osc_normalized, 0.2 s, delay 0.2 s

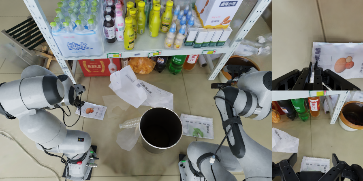R 348 -422 399, 49 -1 -87, 0 -100 1, 90. L 320 469 29, -4 -1 -100, -12 -99 2, 9. Camera -173 11 1138, 52 3 -85, 9 -100 2

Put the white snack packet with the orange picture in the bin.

[0.000, 0.000, 0.000, 0.000, 0.000, 0.000, -1.00, -0.001, -0.097, 0.361, -0.008, -0.006, -0.033, 0.99]
